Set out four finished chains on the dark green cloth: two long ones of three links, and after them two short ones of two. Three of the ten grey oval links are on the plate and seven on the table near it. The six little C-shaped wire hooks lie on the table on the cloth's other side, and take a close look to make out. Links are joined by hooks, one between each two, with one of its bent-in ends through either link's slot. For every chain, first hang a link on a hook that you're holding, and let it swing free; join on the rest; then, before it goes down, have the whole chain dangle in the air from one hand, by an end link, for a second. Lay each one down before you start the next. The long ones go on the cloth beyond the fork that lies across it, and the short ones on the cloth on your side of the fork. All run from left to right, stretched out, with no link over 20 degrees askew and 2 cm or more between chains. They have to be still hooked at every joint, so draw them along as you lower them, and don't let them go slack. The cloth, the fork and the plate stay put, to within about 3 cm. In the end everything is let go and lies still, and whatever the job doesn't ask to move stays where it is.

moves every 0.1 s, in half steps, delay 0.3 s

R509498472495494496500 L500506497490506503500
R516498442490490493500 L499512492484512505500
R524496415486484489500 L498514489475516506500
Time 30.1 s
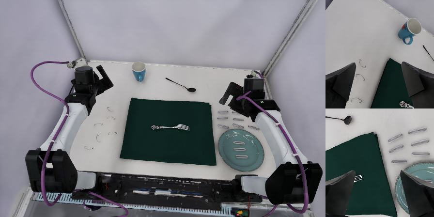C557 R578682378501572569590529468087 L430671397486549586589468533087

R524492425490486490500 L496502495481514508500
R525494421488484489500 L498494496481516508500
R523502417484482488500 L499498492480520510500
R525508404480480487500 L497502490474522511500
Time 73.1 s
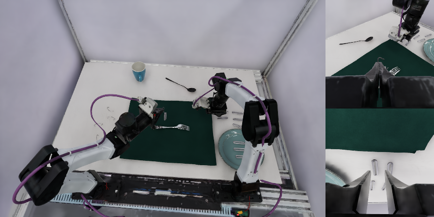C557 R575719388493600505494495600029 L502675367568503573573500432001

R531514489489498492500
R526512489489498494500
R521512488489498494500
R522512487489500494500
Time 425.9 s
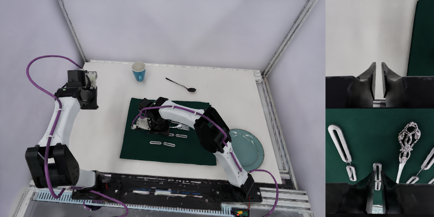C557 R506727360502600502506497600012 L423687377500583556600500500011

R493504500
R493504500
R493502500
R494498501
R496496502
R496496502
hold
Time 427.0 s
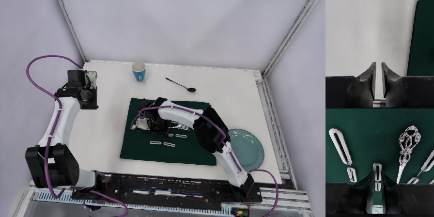C557 R505727360502600502506498600012 L423687377500583556600500500011

hold
hold
hold
hold
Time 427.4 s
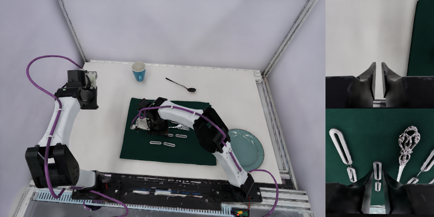C557 R505727360502600502506498600019 L423687377500583556600500500011

R500484500
R500466500
R500432500
R500404500
R504412498502514507500
R510428493504526511500
R518446489505538516500
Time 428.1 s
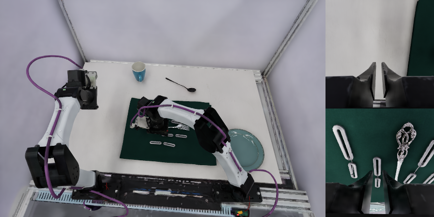C557 R505723361502600502506497600019 L423687377500583556600500500011

R517448490507546520500
R515448496511550526504
R510450507514554531505
R511454508516556532505
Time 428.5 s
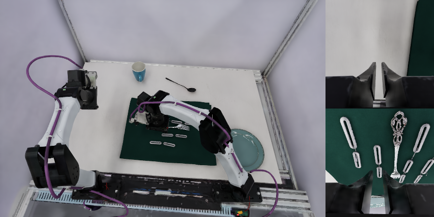C557 R505715360501600504514496599019 L423687377500583556600500500011

R510454510516556532500
R509454512515556534500
R509454512516556535500
R512456514516556535500
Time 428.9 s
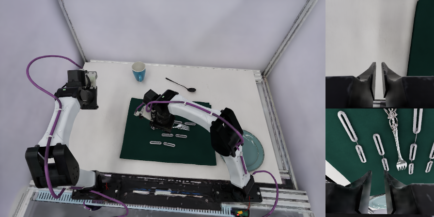C557 R509710358494599509535493593024 L423687377500583556600500500011

R513456512517556533500
R511454516517554533505
R512456517519556532505
R522448517518552529507
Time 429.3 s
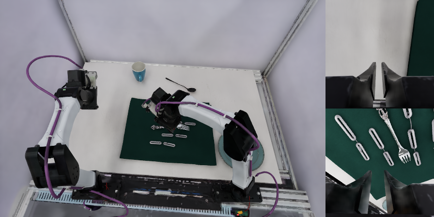C557 R513704357486598517559494580024 L423687377500583556600500500011

R531440516517548528500
R522448517514534521500
R514464518512524517500
R504482515509514512500
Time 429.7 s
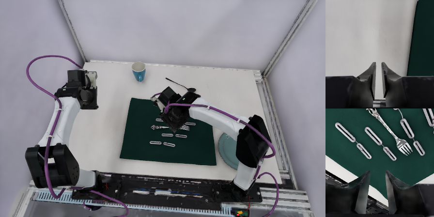C557 R516699356482595526575497566032 L423687377500583556600500500011

R502494514507510508500
R501494516507508508500
R501494516507508508500
R500492513507506508500
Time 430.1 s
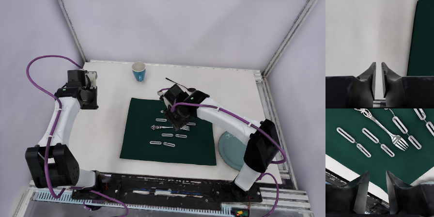C557 R518695356480593529580498560032 L423687377500583556600500500011

R499490512506504505500
R497490508505502504500
R498494503
hold
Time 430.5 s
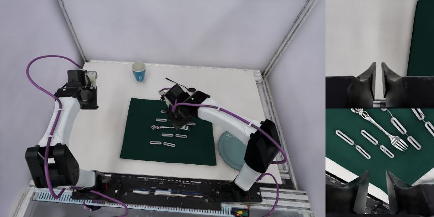C557 R518696358479593531582499558032 L423687377500583556600500500011

hold
hold
R500500500500500500540 L501500498500500500540
R500500500500500500540 L500500500500500500540
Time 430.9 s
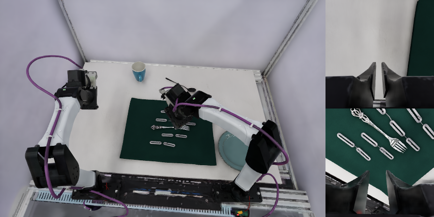C557 R518695358478592533582499557032 L423687377500583556600500500011

R500500500500500500540 L498500499500500500540
R500500500500500500517 L500500500500500500538
R500500500500500500511 L500500500500500500534
L500500500500500500519
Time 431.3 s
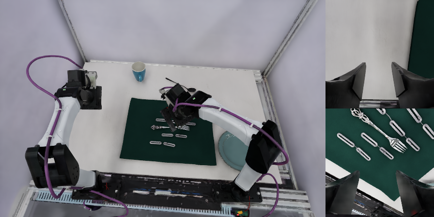C557 R518695358478592533582499557073 L423687377500583556600500500051

hold
hold
hold
hold
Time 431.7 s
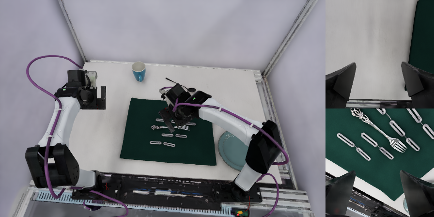C557 R518695358478592533582499557086 L423687377500583556600500500086

hold
hold
hold
hold
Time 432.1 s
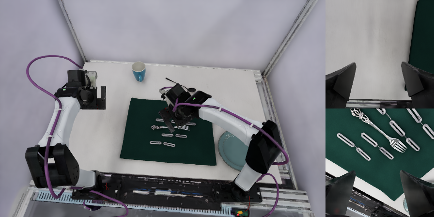C557 R518695358478592533582499557086 L423687377500583556600500500086

hold
hold
hold
hold
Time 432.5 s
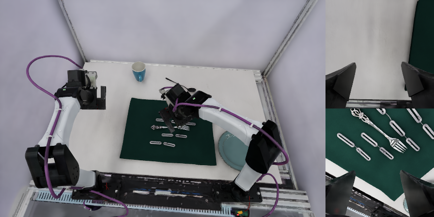C557 R518695358478592533582499557086 L423687377500583556600500500086

hold
hold
hold
hold
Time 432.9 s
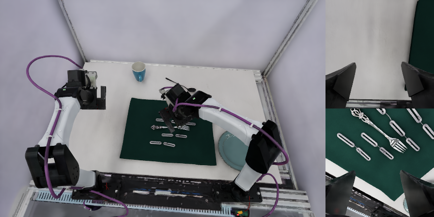C557 R518695358478592533582499557086 L423687377500583556600500500086

done
